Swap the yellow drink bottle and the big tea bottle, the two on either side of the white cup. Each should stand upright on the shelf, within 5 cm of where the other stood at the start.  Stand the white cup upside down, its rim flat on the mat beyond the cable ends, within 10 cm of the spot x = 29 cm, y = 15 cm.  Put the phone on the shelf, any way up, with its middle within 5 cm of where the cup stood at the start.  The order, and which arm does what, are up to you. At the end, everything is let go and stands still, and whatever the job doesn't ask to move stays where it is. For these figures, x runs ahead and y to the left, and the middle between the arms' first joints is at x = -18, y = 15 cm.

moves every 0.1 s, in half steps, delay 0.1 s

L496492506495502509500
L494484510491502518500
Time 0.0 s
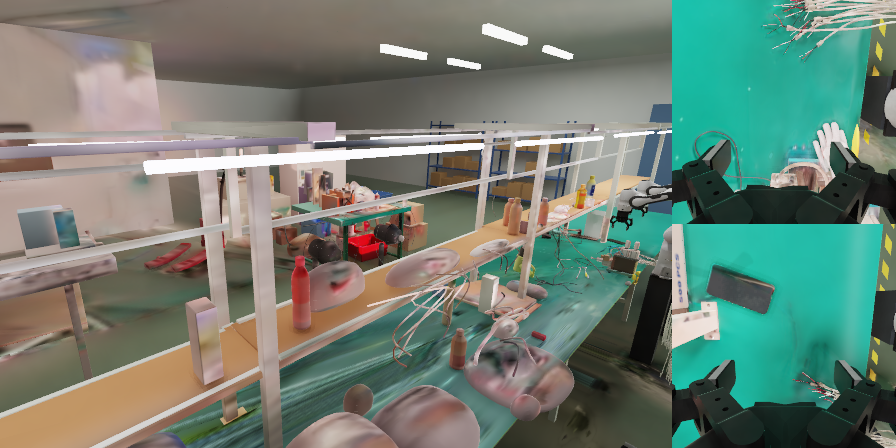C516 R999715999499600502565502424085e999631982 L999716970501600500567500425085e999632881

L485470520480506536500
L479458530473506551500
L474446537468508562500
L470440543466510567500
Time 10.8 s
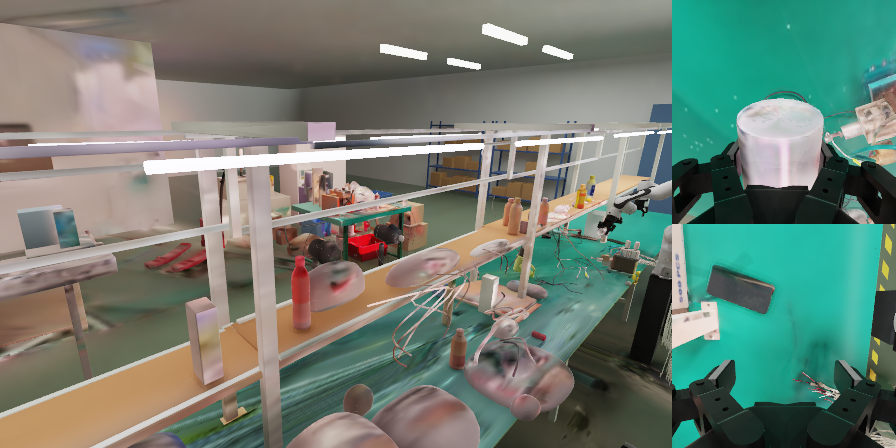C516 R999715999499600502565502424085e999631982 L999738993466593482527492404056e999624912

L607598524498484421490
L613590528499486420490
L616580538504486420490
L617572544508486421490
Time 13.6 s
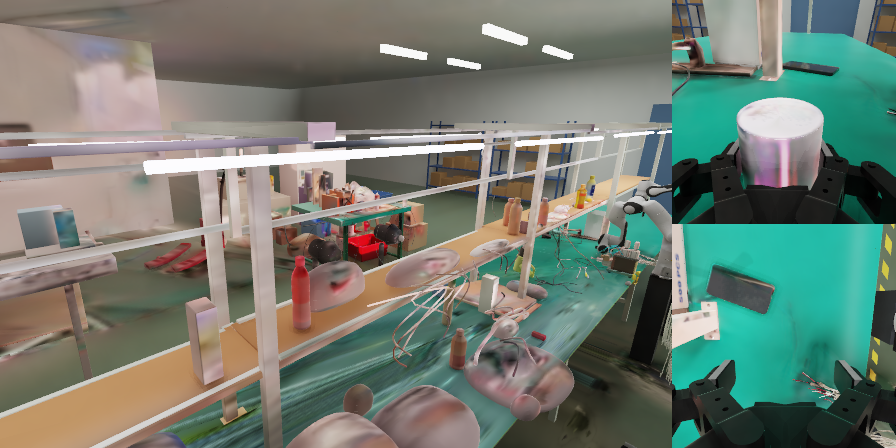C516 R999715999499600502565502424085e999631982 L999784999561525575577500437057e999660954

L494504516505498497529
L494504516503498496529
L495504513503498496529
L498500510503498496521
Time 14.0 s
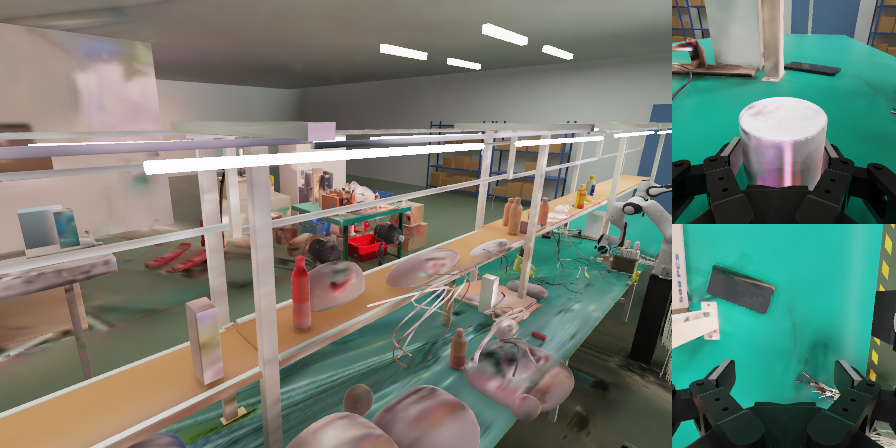C516 R999715999499600502565502424085e999631982 L999785999561524575578500437073e999661955

L500496504502500499512
L502490499
L502486499
L503486496
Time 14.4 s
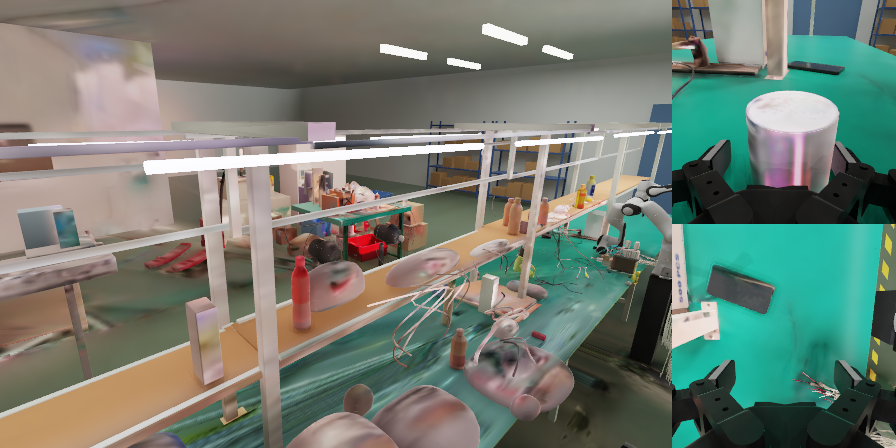C516 R999715999499600502565502424085e999631982 L999786999561523576578500437085e999663955

L503488496
L503490496
L502490495
L502492495
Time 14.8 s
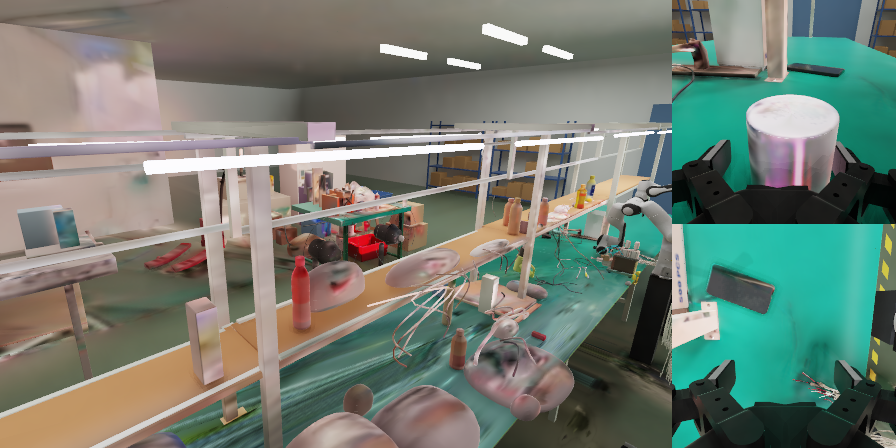C516 R999715999499600502565502424085e999631982 L999785999561523576578500437085e999662955

L501496493
L501498493
L502500495
hold
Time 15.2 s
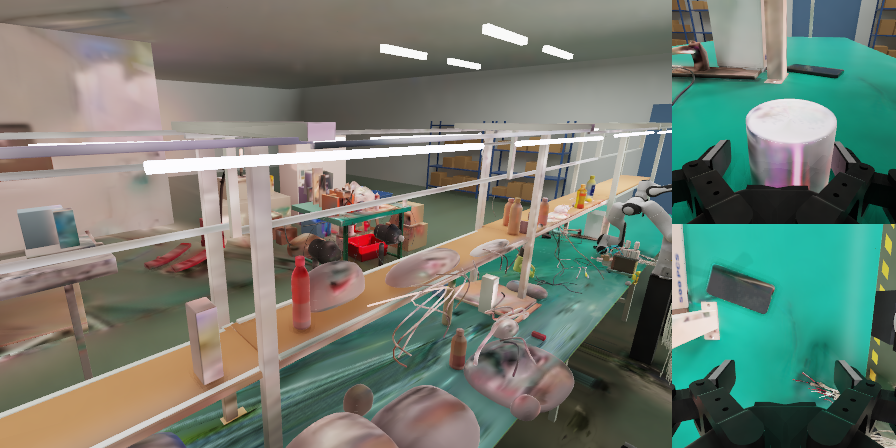C516 R999715999499600502565502424085e999631982 L999785999561523576578501437085e999661955

hold
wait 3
L495480494
L487460486
L478422473499498498500
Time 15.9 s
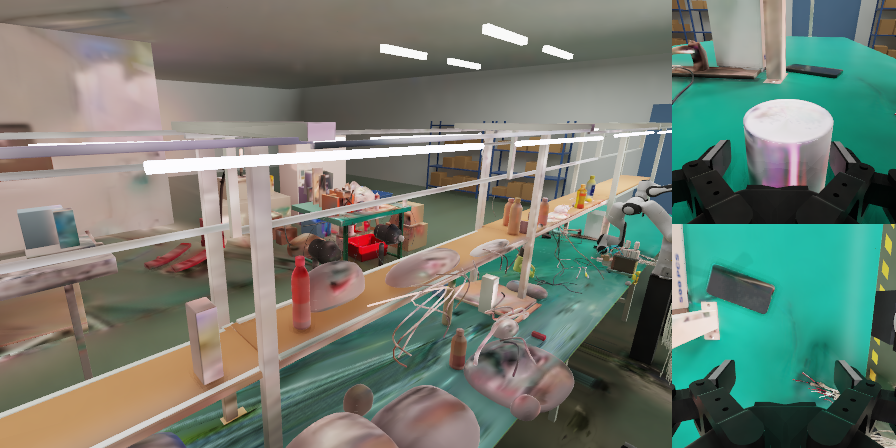C516 R999715999499600502565502424085e999631982 L999784999561523576578501437085e999659953

L470392461
L466362457496494497500
L466346452493490499500
L468326453491482500500
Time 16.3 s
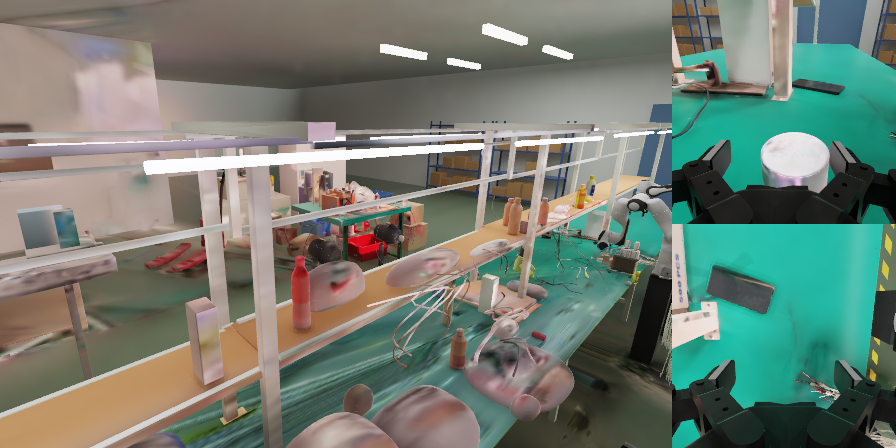C516 R999715999499600502565502424085e999631982 L999768999558521578580501440085e999648945

L472310456487474502500
L473300458487468500500
L475296457485464501500
L474296455485462501500
